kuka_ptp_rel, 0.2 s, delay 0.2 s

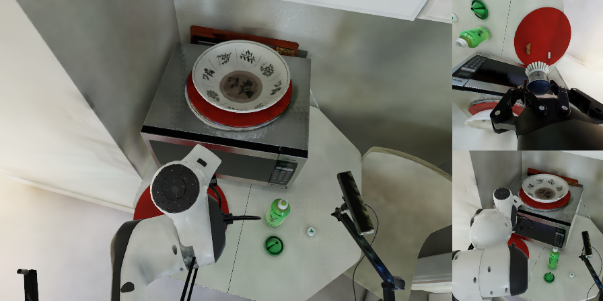R joints 2 -16 3 -143 -2 151 4, 533 48 359, 39 2 -92, -3 100 1, 59. Camera 252 -11 1028, 49 -7 -87, -13 -99 0

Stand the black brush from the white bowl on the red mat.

PTP_REL {A1 0.18, A2 2.00, A3 0.86, A4 -2.05, A5 -0.66, A6 3.97, A7 0.58}
GRIP(19.1)
